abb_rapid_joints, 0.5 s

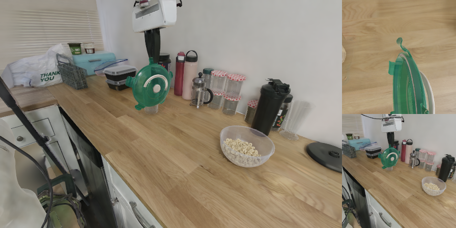R joints -10 -17 20 -110 -3 92 65, 453 70 295, -6 -14 -99, -16 -98 15, 9. Camera 83 -343 394, 65 58 -49, 68 -74 3
MoveAbsJ [-10.4,-16.9,20.3,-110.4,-3.1,92.0,64.9], vmax, fine, tool0;
g_MoveTo 9.0;

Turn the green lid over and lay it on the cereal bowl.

MoveAbsJ [-13.2,-15.6,15.3,-109.4,-7.1,95.2,52.3], vmax, fine, tool0;
g_MoveTo 0.0;
